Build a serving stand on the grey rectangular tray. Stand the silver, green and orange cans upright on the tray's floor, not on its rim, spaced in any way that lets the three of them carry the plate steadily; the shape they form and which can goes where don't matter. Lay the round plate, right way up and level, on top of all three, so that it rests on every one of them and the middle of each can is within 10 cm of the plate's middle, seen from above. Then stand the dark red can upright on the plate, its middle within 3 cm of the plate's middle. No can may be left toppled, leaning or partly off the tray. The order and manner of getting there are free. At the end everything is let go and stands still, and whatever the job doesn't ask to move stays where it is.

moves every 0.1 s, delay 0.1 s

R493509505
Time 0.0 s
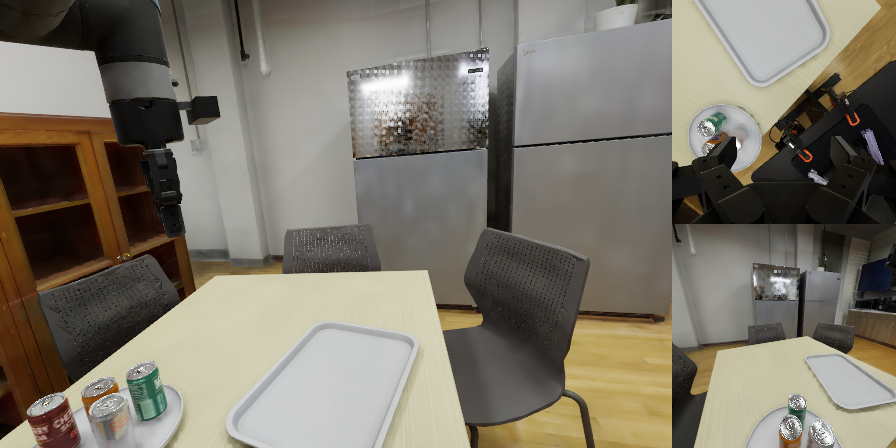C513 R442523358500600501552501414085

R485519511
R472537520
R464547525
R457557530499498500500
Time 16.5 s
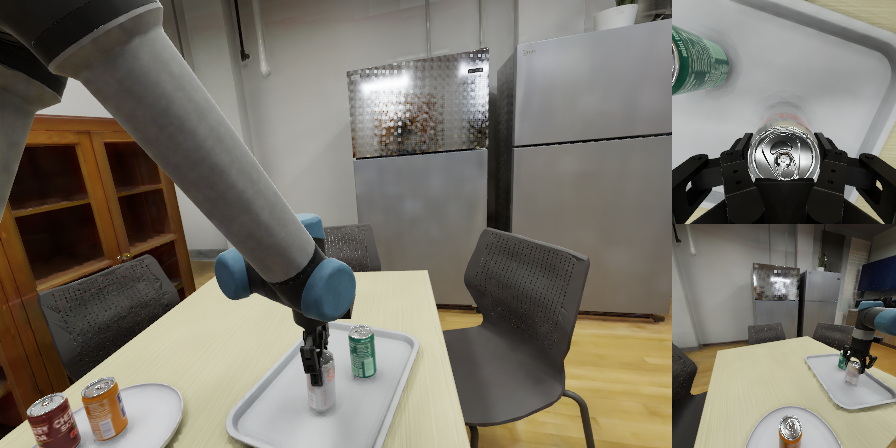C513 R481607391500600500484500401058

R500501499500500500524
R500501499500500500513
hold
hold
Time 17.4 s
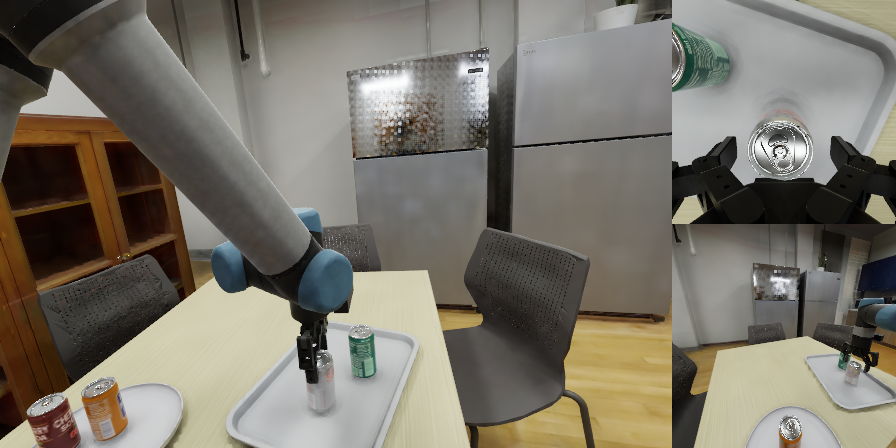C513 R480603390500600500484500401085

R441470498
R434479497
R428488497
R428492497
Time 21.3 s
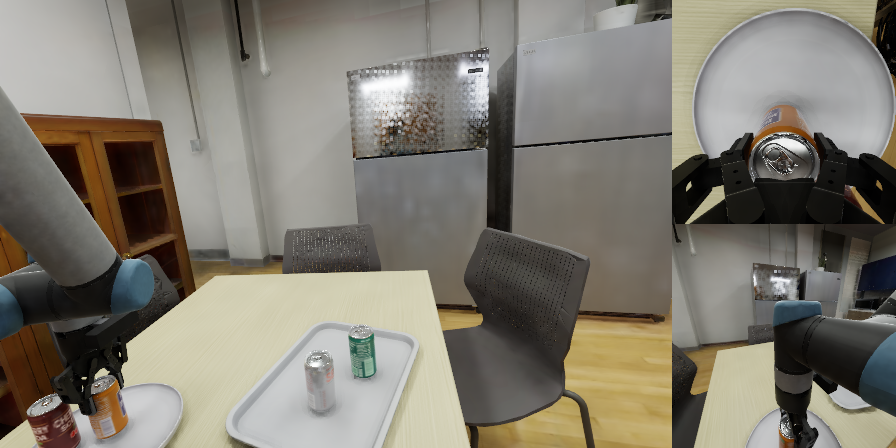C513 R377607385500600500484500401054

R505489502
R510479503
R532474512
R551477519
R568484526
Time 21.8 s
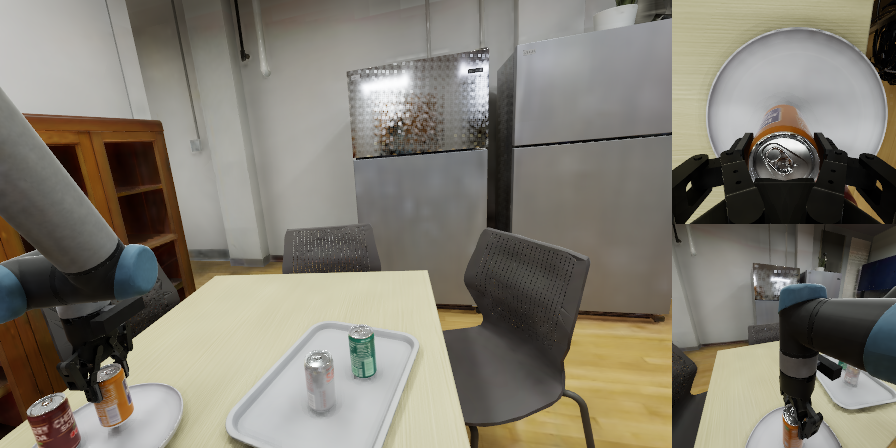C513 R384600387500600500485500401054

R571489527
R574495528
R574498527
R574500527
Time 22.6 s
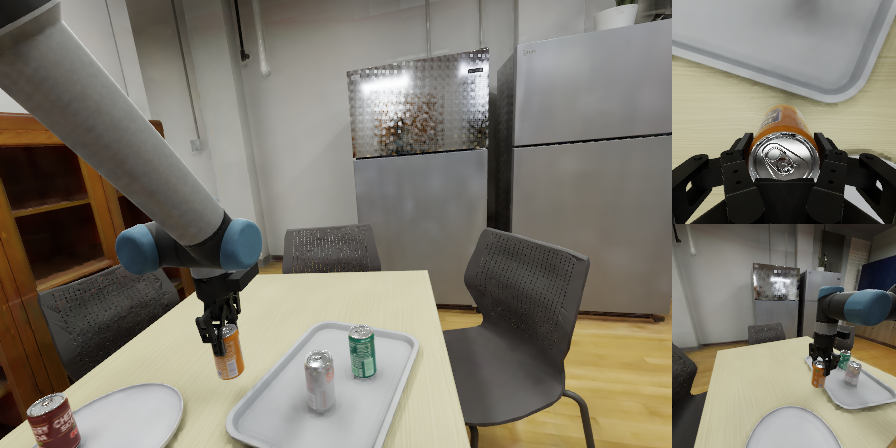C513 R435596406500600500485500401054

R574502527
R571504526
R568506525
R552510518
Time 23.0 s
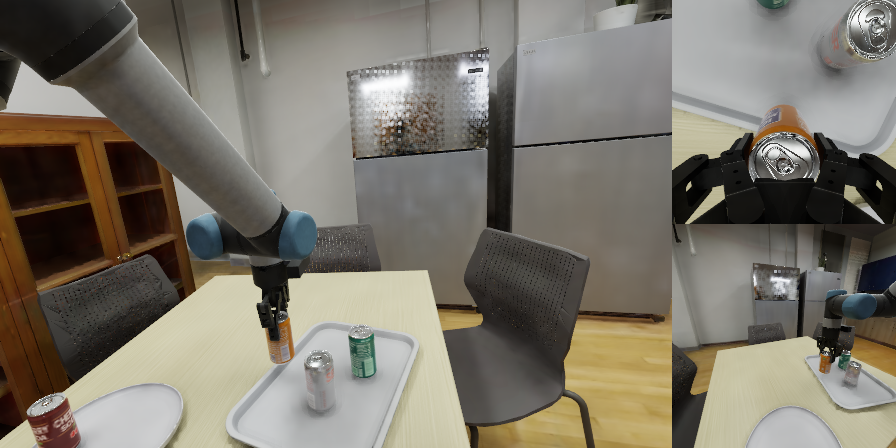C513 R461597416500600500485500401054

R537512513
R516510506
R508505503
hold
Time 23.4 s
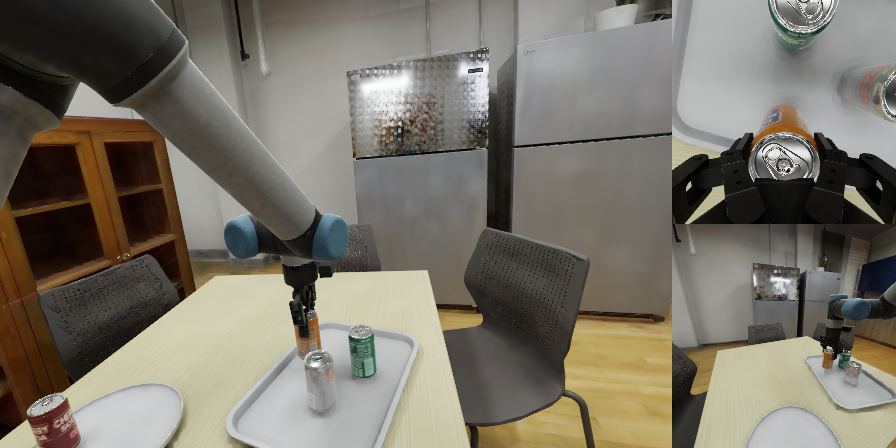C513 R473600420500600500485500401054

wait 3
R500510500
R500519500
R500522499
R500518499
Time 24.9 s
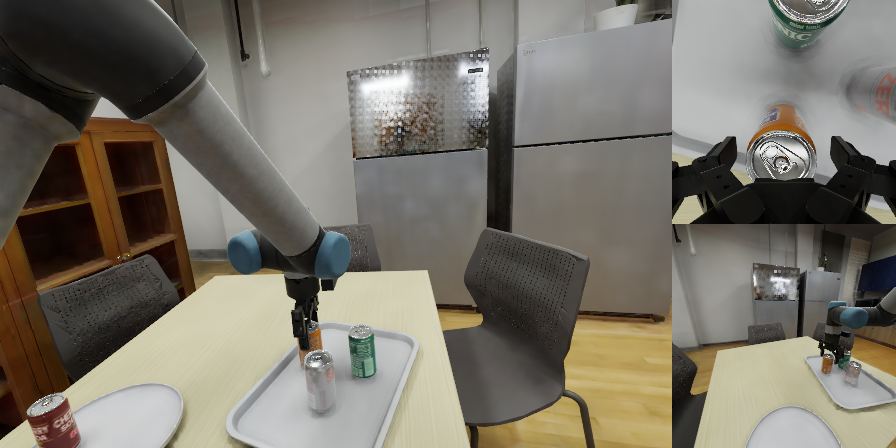C513 R474607420501600500484500401085

R499488499
R499476499
R494456497
R489445497
R473454491
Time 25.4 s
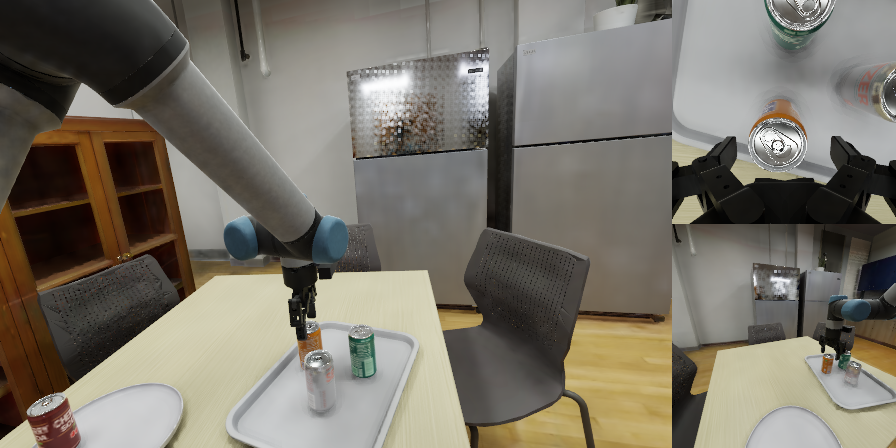C513 R472598419500600499484499401085

R461472487
R444491480
R437495478
R429498474
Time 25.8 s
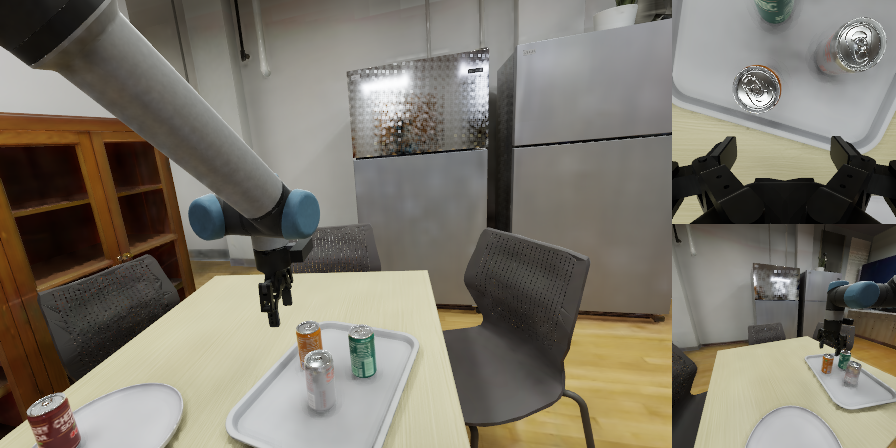C513 R458589414500600499484499401085

R429497474
R429498474
R429498474
R429499474
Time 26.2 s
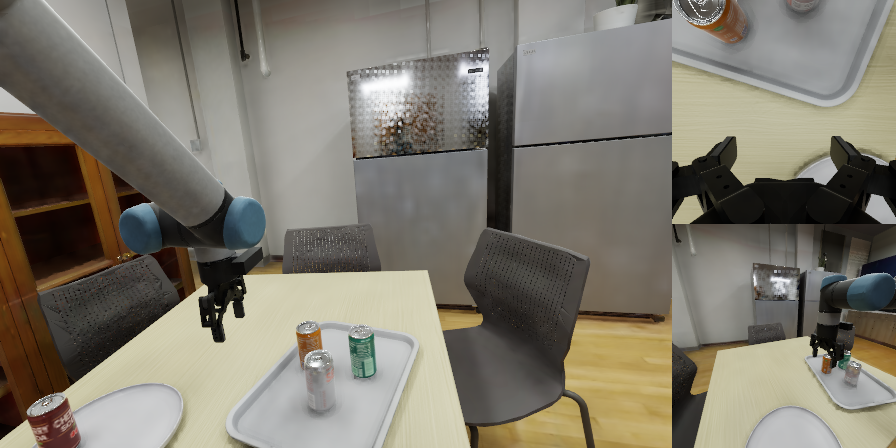C513 R432589404500600499484500401085

R429498474
R430499474
R429498474
R429499474
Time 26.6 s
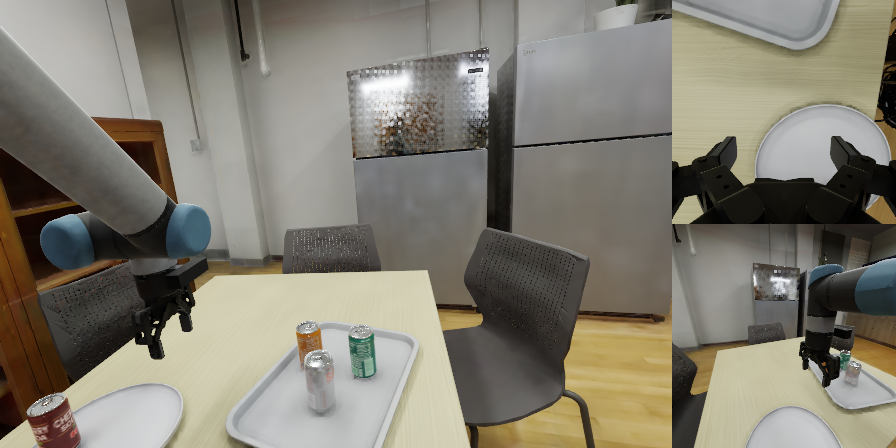C513 R407589395500600499484500401085

R429499474
R430501473
R429502473
R433507475
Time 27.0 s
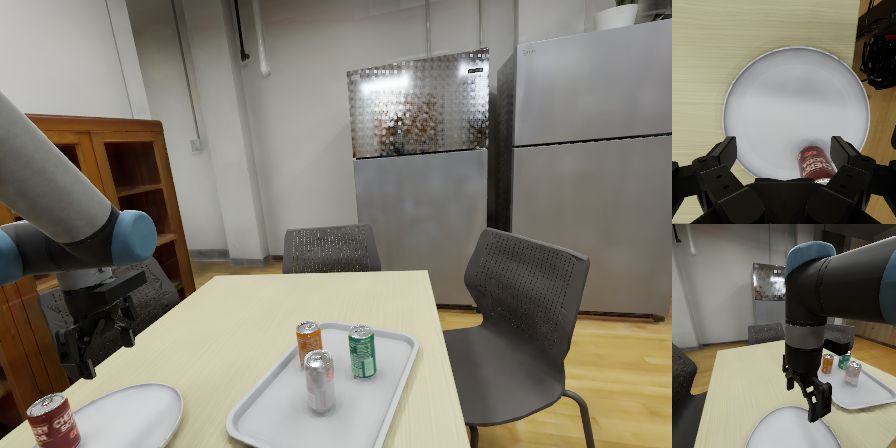C513 R381589385500600500484500401085

R436511476
R455517483
R470519489
R489513497
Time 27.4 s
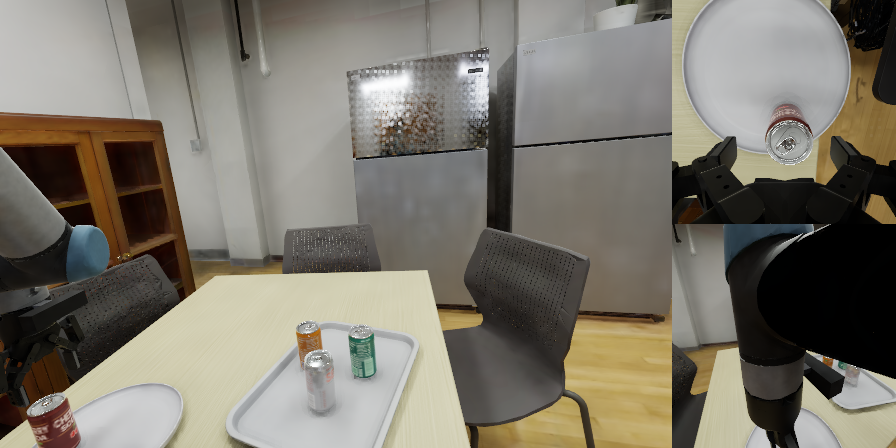C513 R361593377501600500484500401085

R495506499
hold
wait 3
R499510498
R499521497
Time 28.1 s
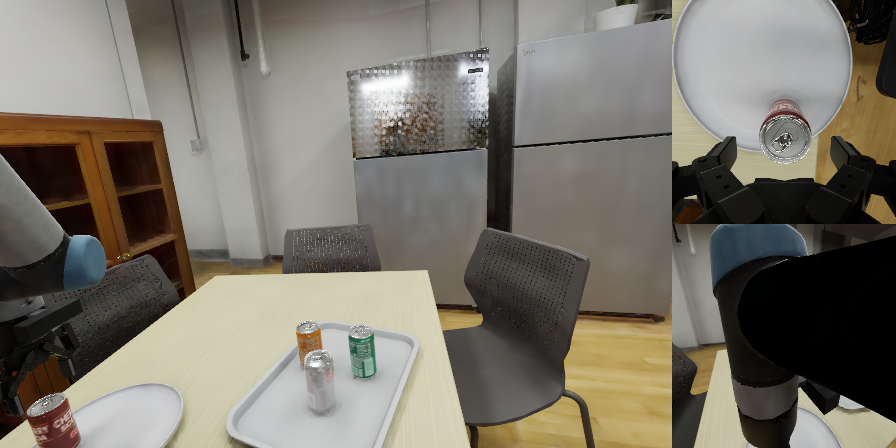C513 R359596377501600500484500401085

R499529497
R500528498
R500522499
R500517499
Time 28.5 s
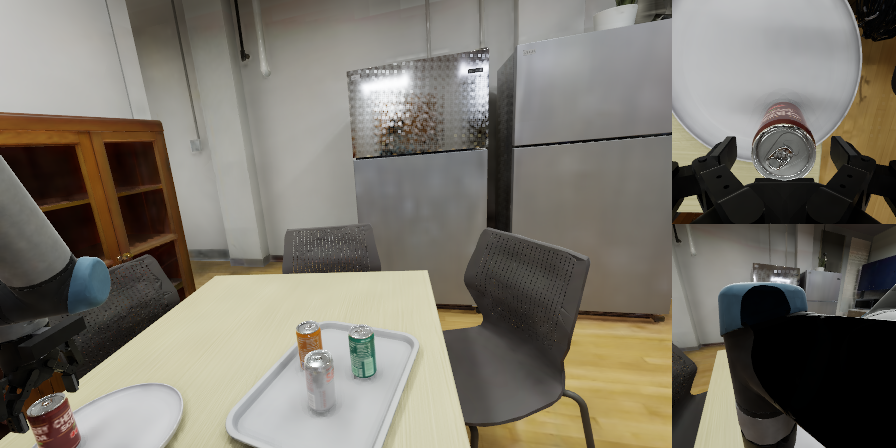C513 R359605376501600500484500401085

R500507499500499500460
R500501498500499500460
R500496499500500500460
R500496499500500500460
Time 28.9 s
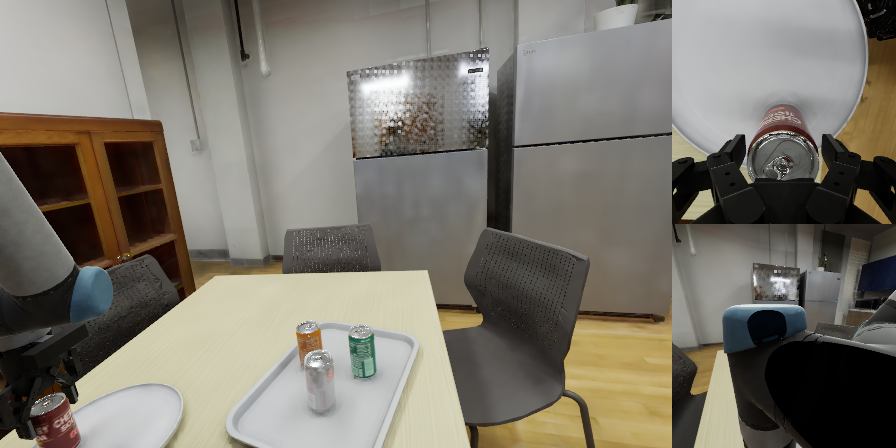C513 R359608376500600500485500401062

R500497499500500500460
R500498500500500500460
R500499500500500500460
R500498500500500500460
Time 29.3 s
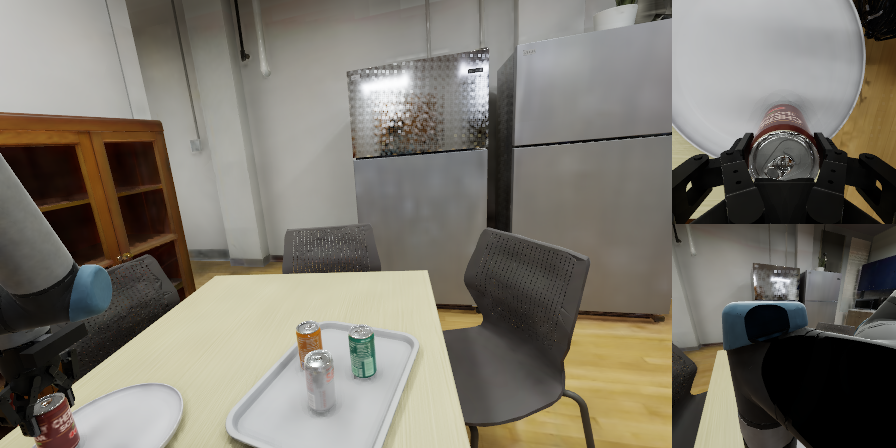C513 R359607376501600500485500401054

hold
hold
hold
hold
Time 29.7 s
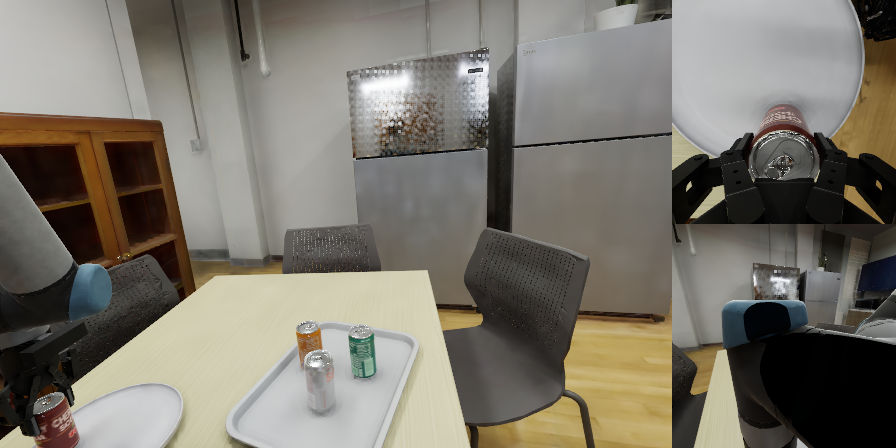C513 R359607376501600500485500401054

R503490504
R506481507
R522477523
R536480535
R549487548
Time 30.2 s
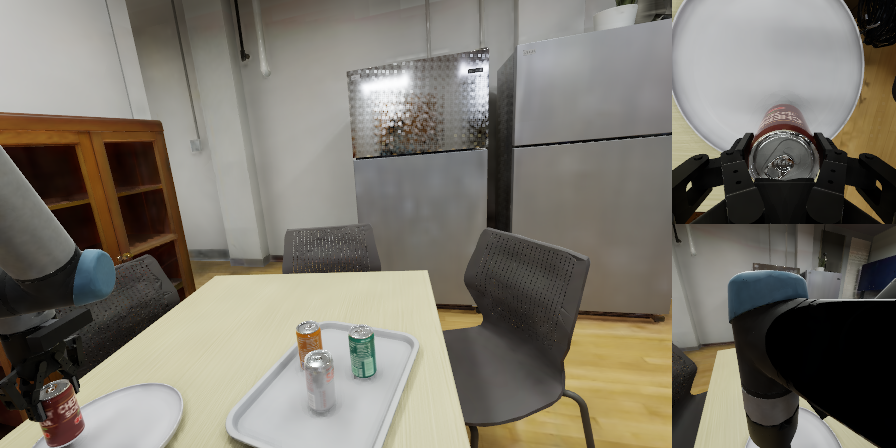C513 R363601380501600500485500401054

R551490550
R553495553
R554497553
R554500552
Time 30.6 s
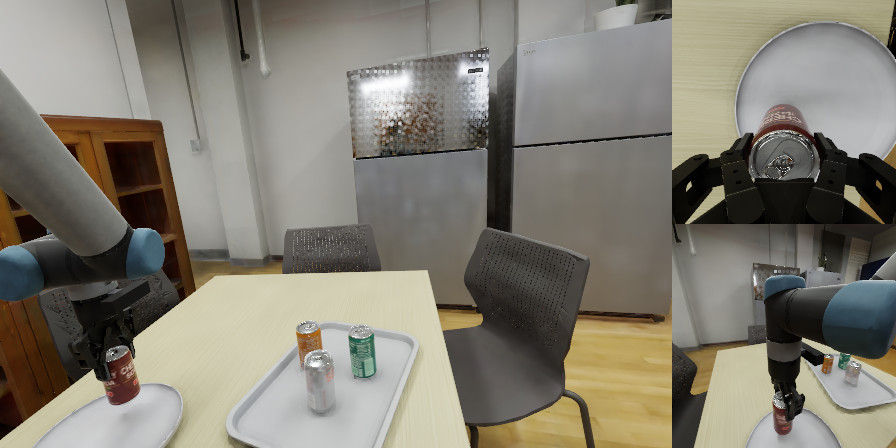C513 R381597398501600500485500401054

R554501552
R554502551
R554503552
R551505549
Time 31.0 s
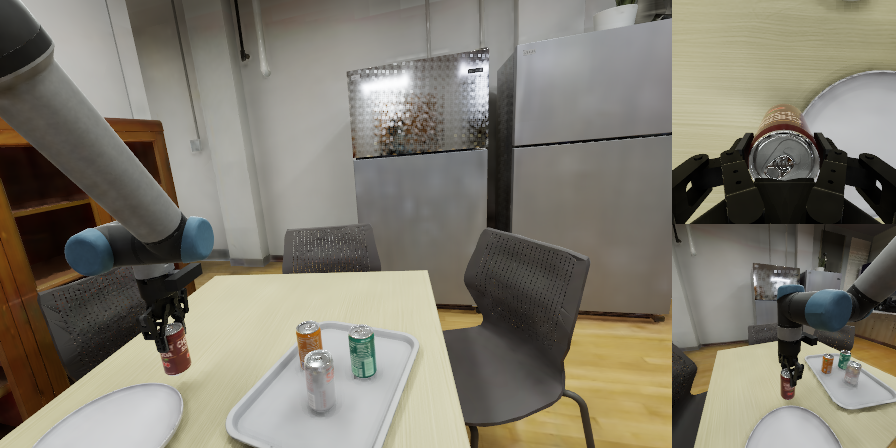C513 R401597417501600500485500401054

R549507547
R537510535
R527513525
R512510511
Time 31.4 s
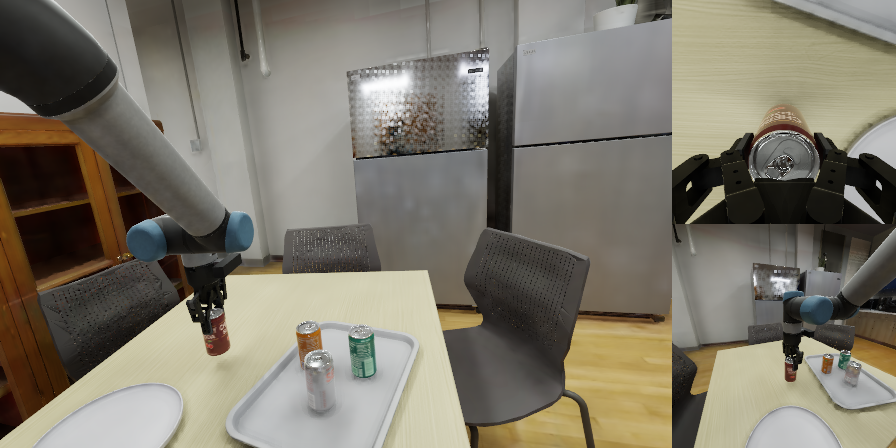C513 R416600432501600500485500401054

R506505504
hold
hold
R501510500
R502520500
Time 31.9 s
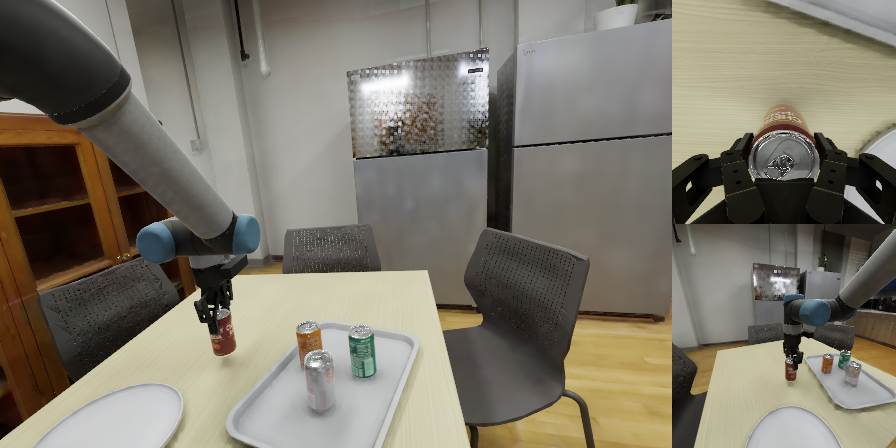C513 R418601434501600500485500401054

R501523500
R501519499
R500510499500500501531
R500506499500500501531
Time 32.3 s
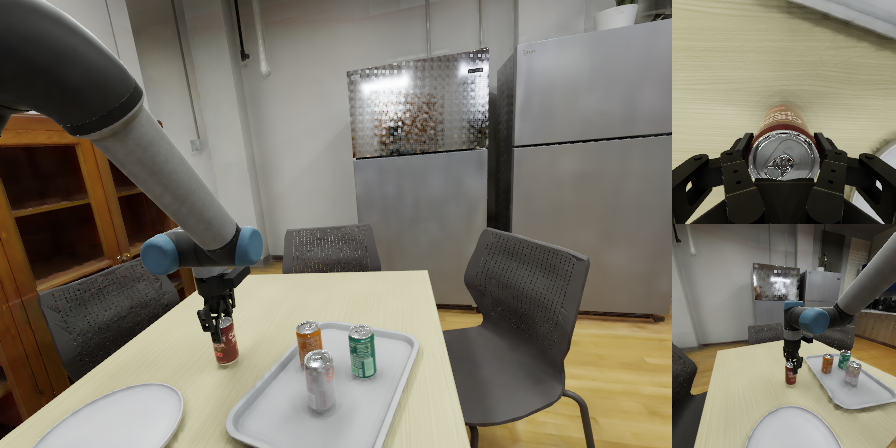C513 R419608434501600500485500401054

R500503499499500500531
R500502498499500500525
R500502498499500500513
R500502499
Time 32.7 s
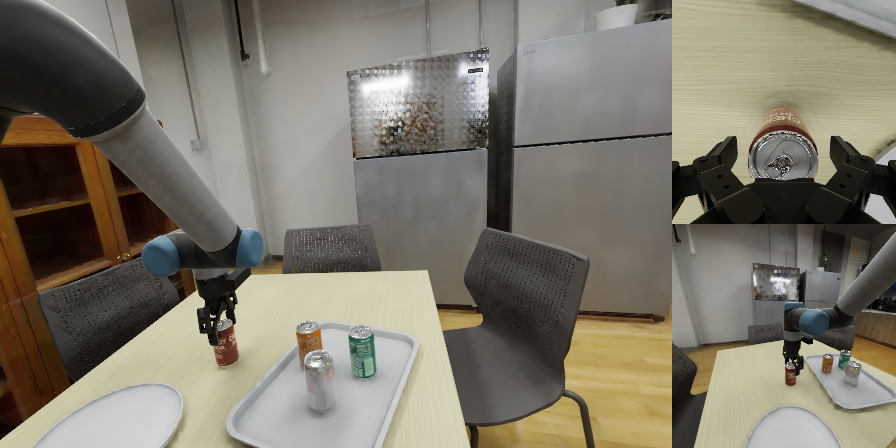C513 R419608434500600500485500401084

hold
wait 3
R500489500
R500478500
R497456499
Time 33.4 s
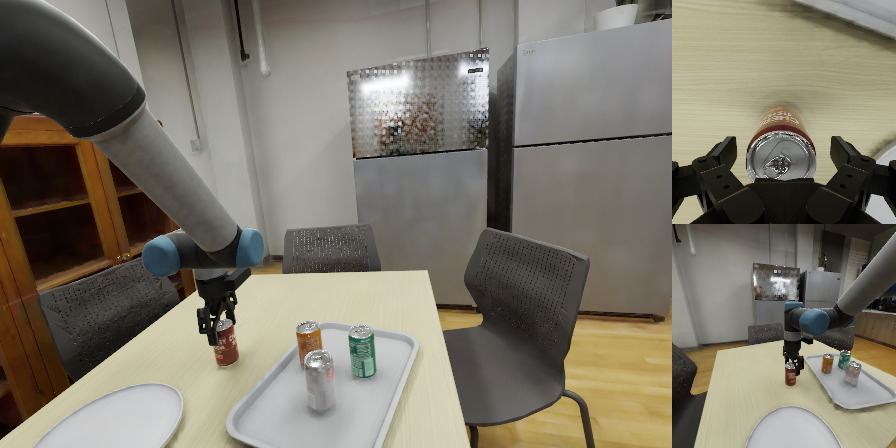C513 R419607434500600499485499401085

R495443498498500500500
R486441494497500500487
R480449492496499501487
R464471484496499501475
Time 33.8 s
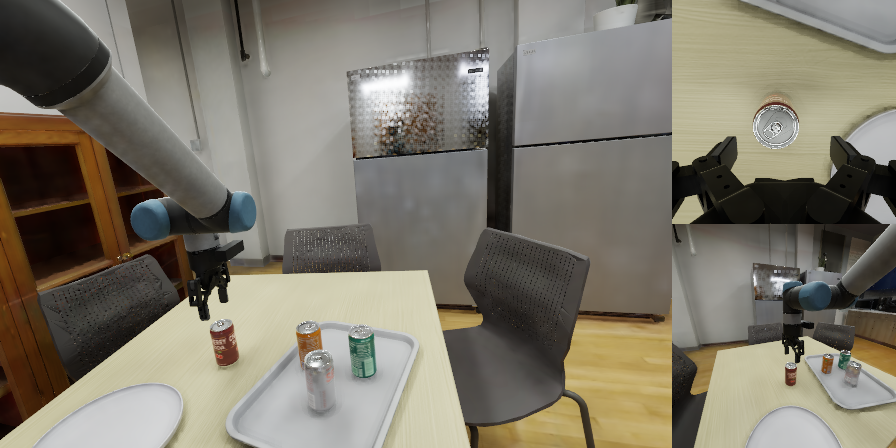C513 R416589432500600496485496401079

R455487480495499501487
R443508474494499501472
R440516472493499501484
R444533473492499501474
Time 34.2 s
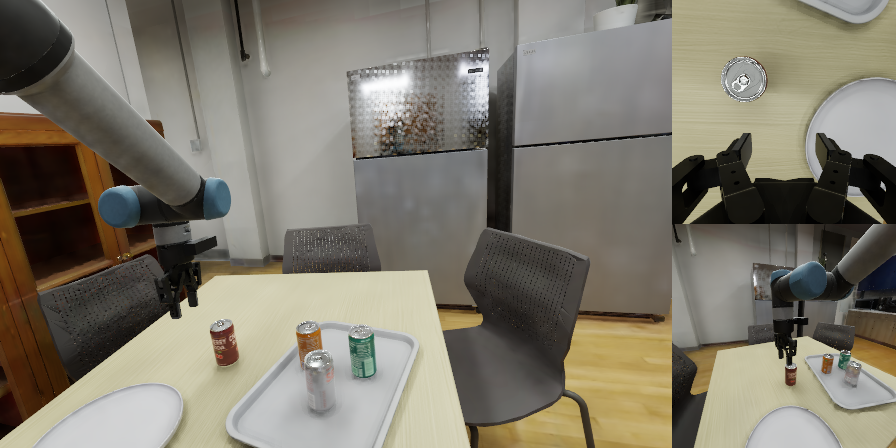C513 R400586425499599489486489402052

R451545476492499501488
R466557483493499501489
R476560487495499501500
R489550493497500501500
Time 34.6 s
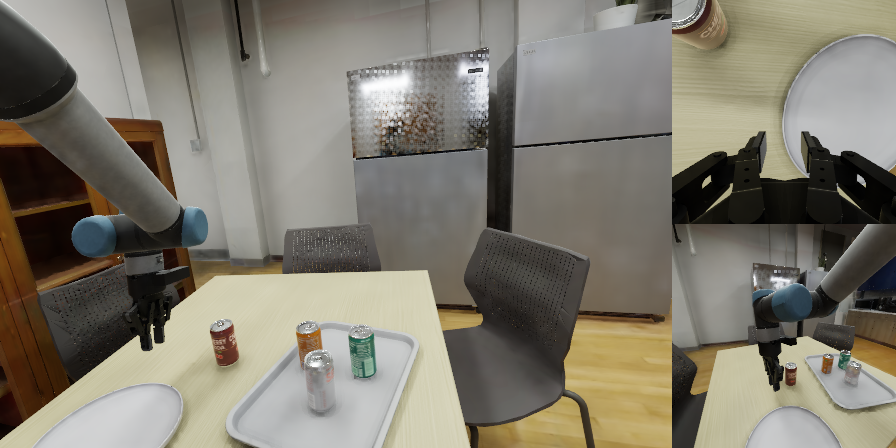C513 R384602417498598481488480403033

R494539495
R498519498
R498509498
R498501498
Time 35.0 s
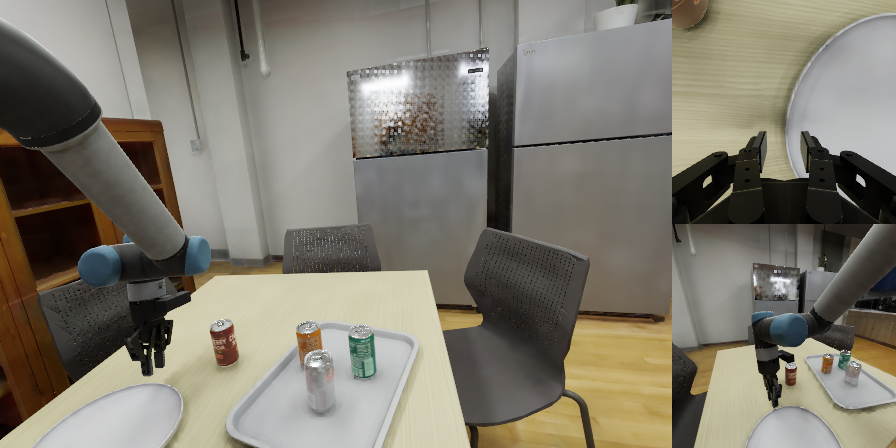C513 R382614416497598479488479403032

R498500499
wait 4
R500510497
R500521494499500500500
R500524493
R500519495
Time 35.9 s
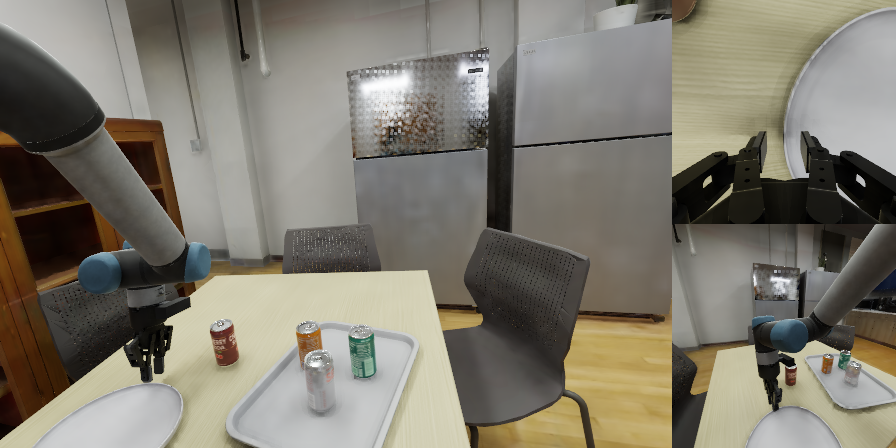C513 R382619415497598478488478403032

R500510498500499500468
R500506499500499500468
R500501499500500500469
R500501499500500499484
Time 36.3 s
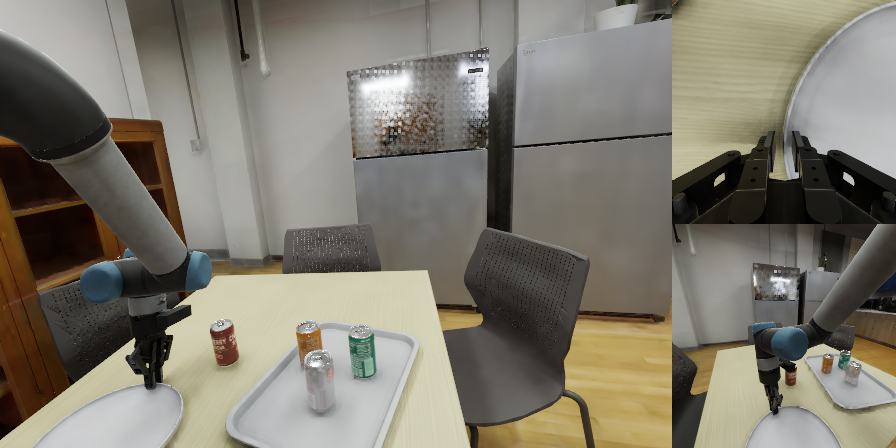C513 R382622414497598478488478403010

hold
hold
hold
hold
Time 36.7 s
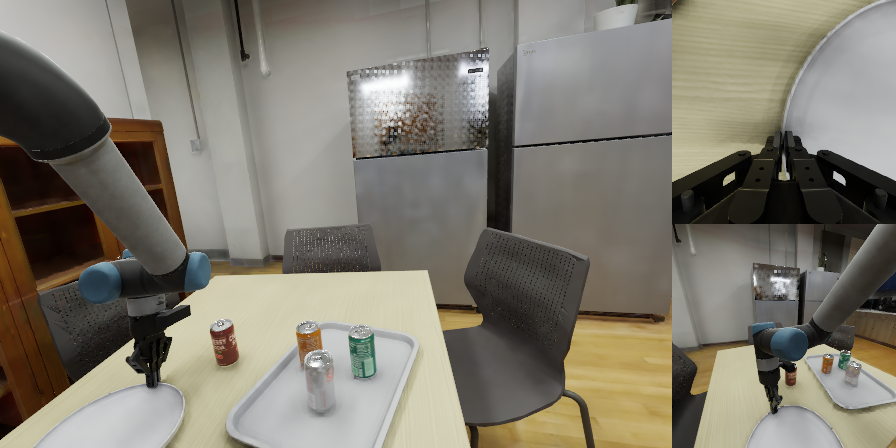C513 R382622414498598478488478403004

R501491500
R501482500
R503465501
R505454503
R514442506
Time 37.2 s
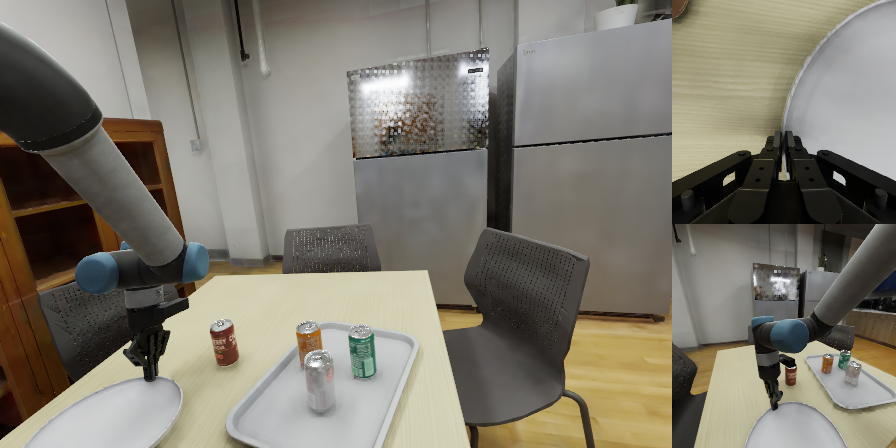C513 R382615413498597477488477403004

R521439507
R534442510
R541447512
R552458515
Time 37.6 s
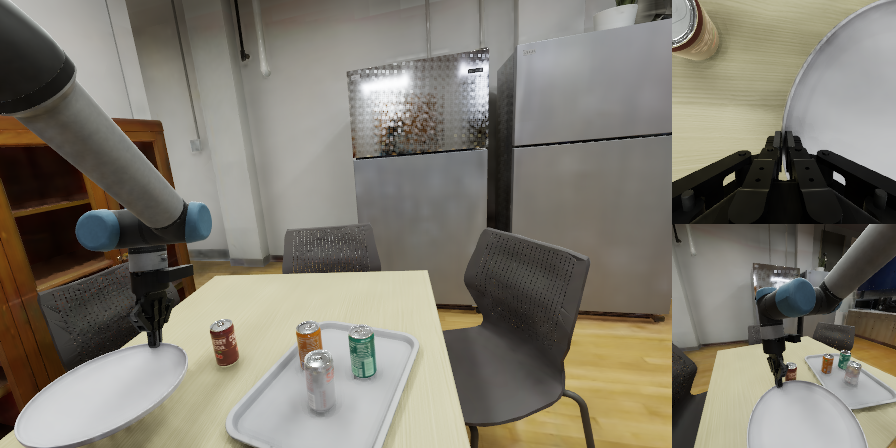C513 R390595416498597477488477403004

R557465516
R563477517
R564483517
R565491517
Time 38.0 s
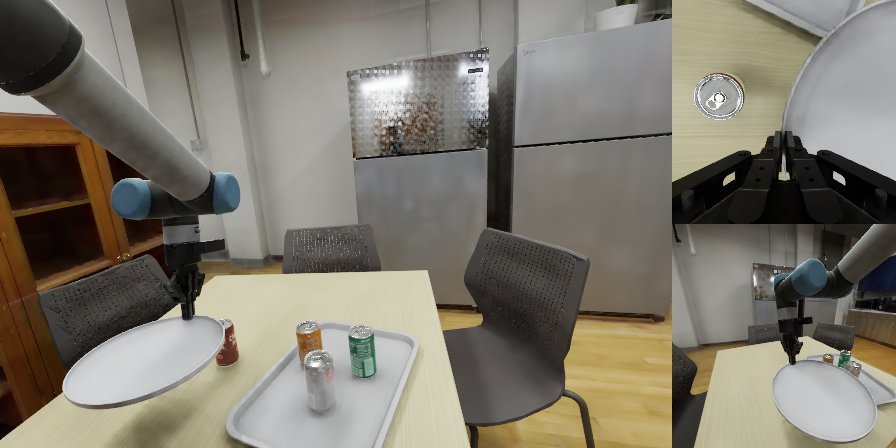C513 R410585421498597477488477403004

R566495517
R566498517
R566499517
R566499516
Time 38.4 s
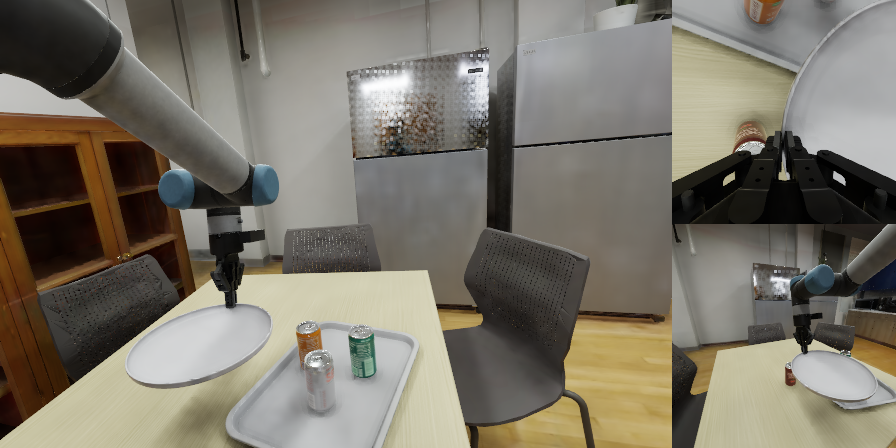C513 R433583427498597478488478403004

R566499516
R566499516
R566499516
R567500516
